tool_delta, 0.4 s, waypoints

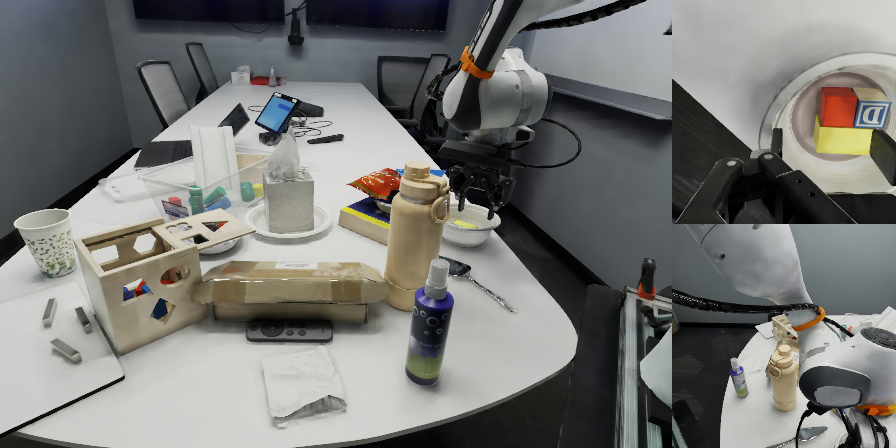R 331 367 832, 5 100 3, -75 2 66, 67. Camera 450, 1 44 90, 100 -3 0

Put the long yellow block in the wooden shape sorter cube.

R477526493495496505499
